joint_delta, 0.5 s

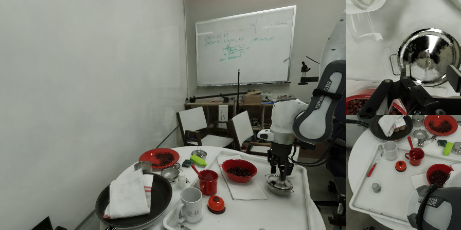R joints -48 24 15 -145 -27 167 -42, 393 -195 74, 1 1 -100, -59 81 0, 52. Camera 397 580 546, 55 -80 -25, -83 -55 -6

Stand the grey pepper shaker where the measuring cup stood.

R549345634405638444681505
